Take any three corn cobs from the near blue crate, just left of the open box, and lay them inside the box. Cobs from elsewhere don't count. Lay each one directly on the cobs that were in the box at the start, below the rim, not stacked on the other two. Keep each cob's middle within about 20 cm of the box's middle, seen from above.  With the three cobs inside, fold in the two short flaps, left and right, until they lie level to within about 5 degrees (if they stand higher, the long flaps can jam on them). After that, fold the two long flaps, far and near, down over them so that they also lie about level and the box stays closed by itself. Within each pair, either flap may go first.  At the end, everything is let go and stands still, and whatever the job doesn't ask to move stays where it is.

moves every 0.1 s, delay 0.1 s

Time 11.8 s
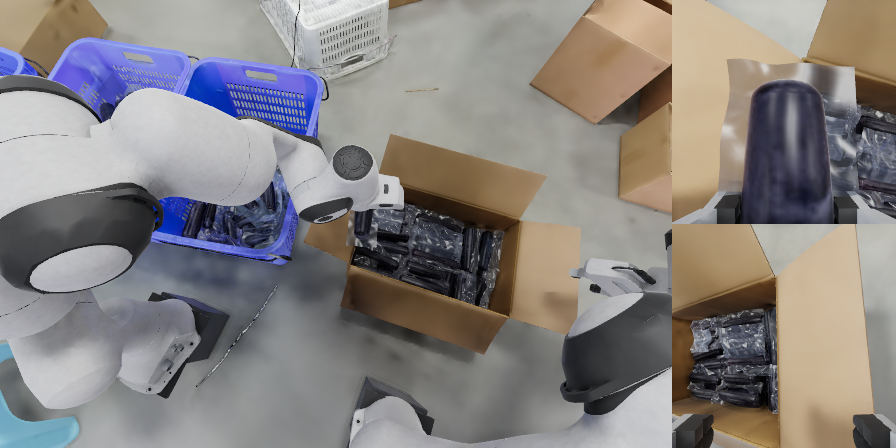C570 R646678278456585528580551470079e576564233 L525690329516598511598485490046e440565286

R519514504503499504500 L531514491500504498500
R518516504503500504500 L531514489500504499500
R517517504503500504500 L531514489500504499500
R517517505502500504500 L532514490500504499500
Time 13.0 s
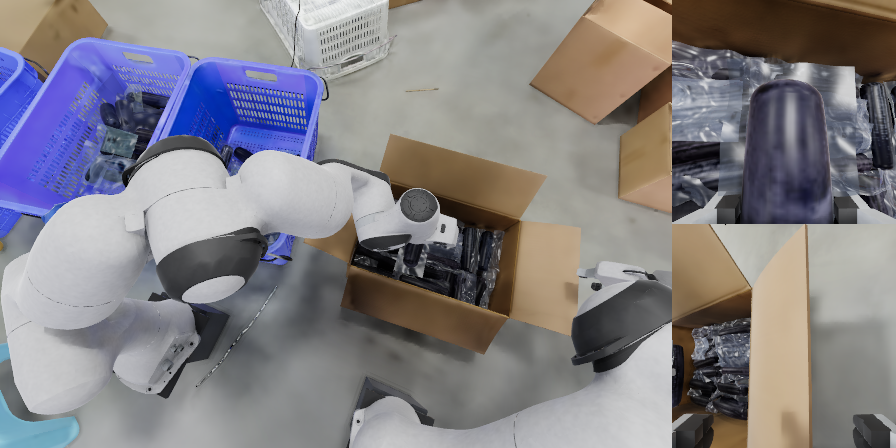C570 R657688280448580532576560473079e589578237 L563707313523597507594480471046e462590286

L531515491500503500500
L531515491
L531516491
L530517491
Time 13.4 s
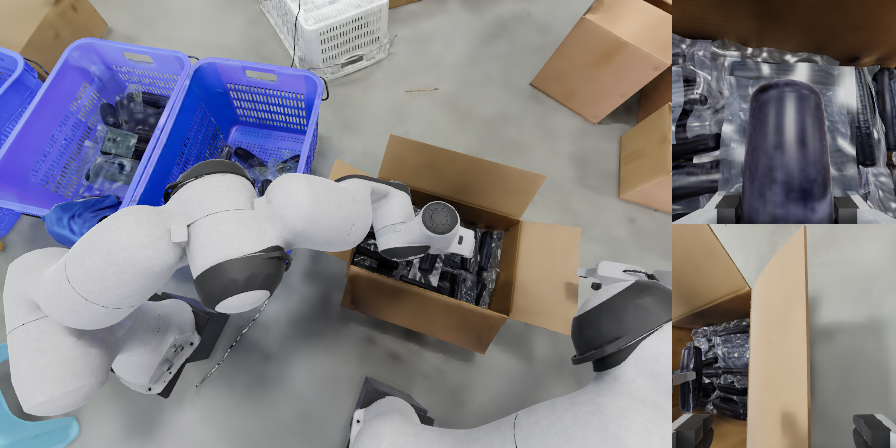C570 R657689281448580532576560473079e589579237 L575713308524597506592479468046e468602284

L529520491
L528522492
L527523493
L519519496
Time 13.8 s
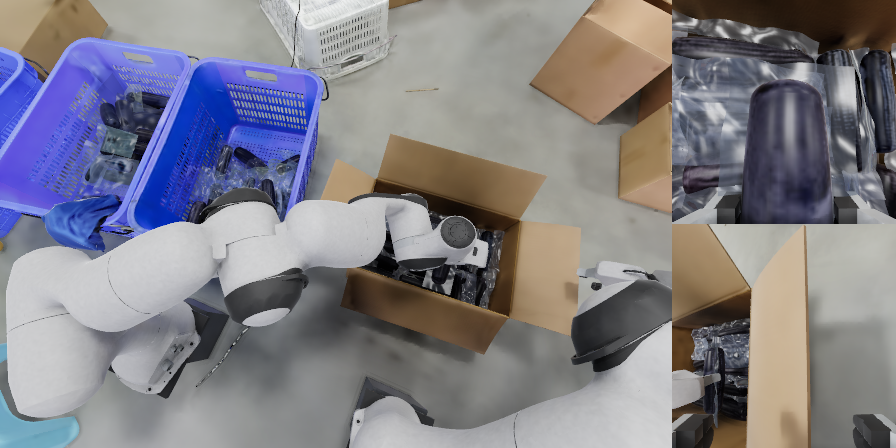C570 R657689281448580532576560473079e589579237 L588723303524597506592479468046e473619280

L512515499
L505512502
L504512502
L502508500
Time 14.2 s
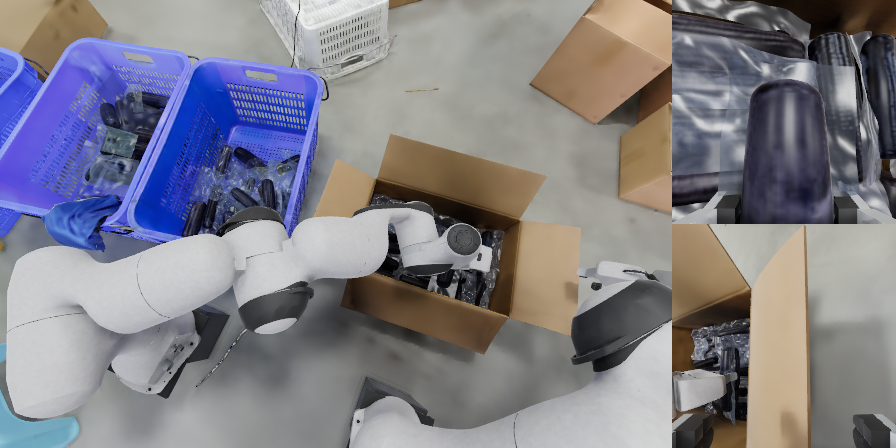C570 R657689281448580532576560473079e589579237 L591728302524597506592479468046e474630278

L501503501
L500501500500499500514
L500501500500499500513
L500501501500500500510
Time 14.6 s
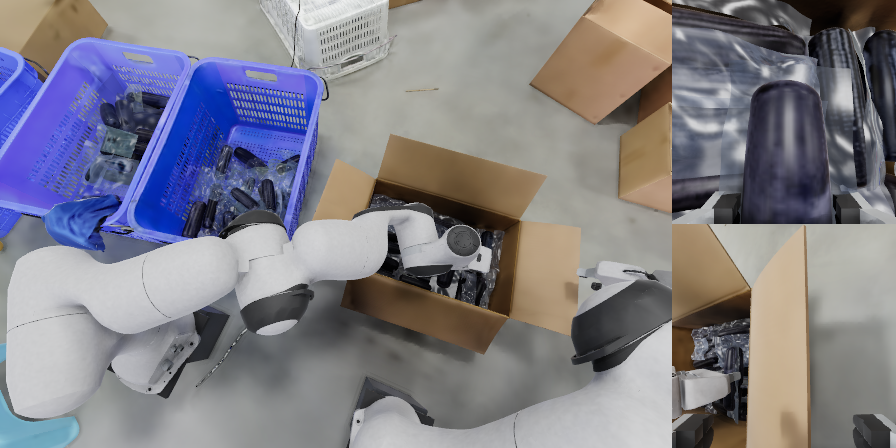C570 R657689281448580532576560473079e589579237 L591730302524597507592479468055e474632277

L499501502
hold
hold
hold
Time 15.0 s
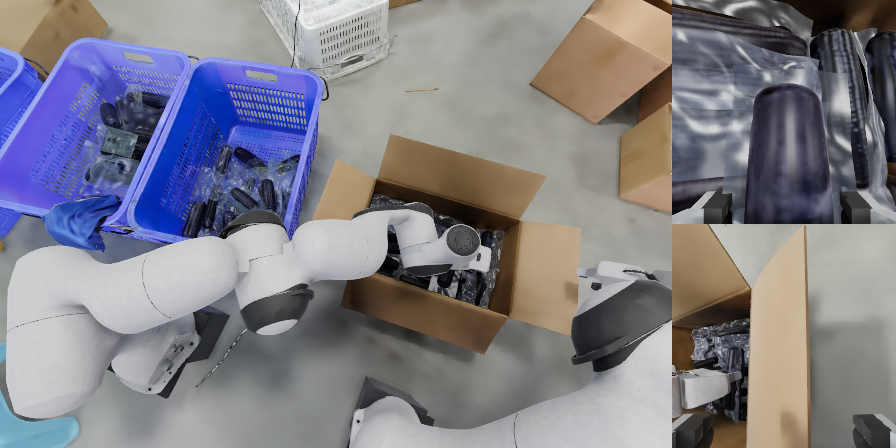C570 R657689281448580532576560473079e589579237 L591730302524597507592479468058e474631278

hold
L500489500
L500479500
L499481500
L498486500
L498491499
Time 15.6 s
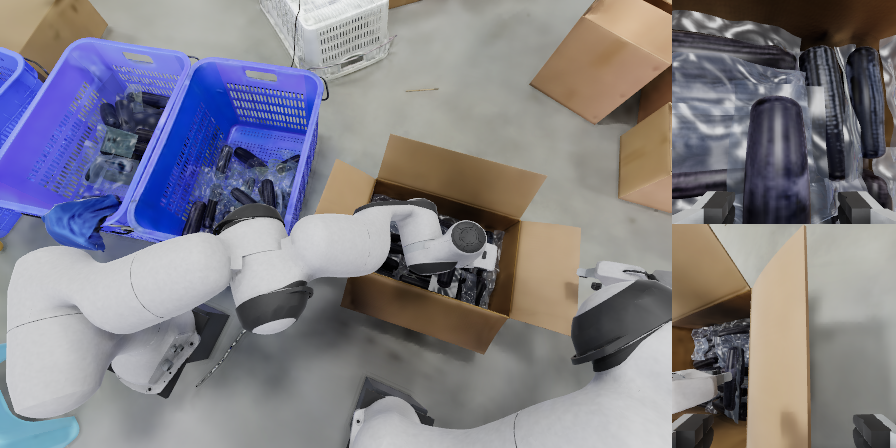C570 R657689281448580532576560473079e589579237 L591723302524597507592479468058e474625278

L499487500
L499486500
L498492500
L499494500
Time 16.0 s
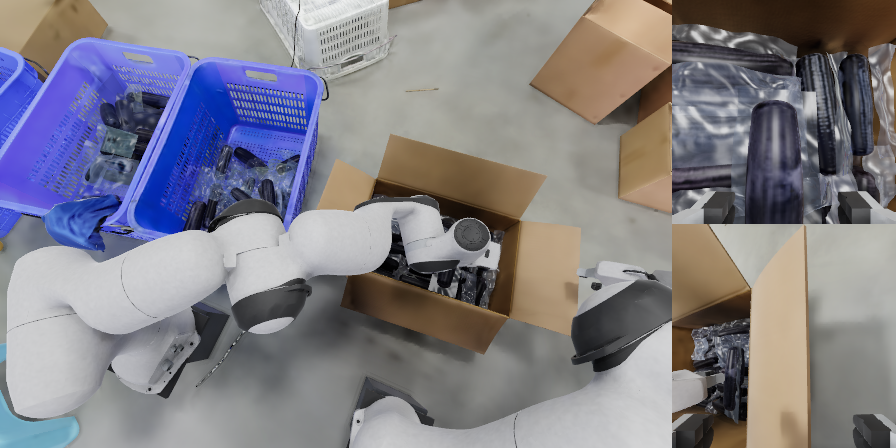C570 R657689281448580532576560473079e589579237 L591718302524597507592479468058e474621278

L499493500
L499492500
L499492500
L499495500
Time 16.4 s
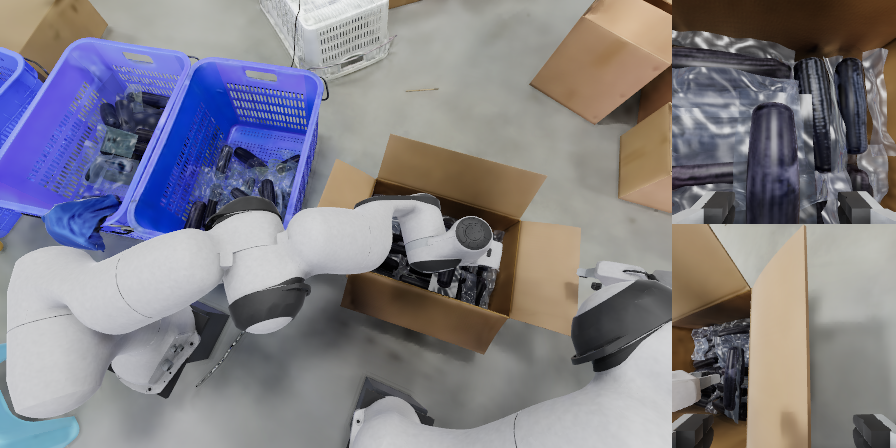C570 R657689281448580532576560473079e589579237 L591716302524597507592479468058e474619278

L499498500
hold
hold
hold
L488482503499497501512
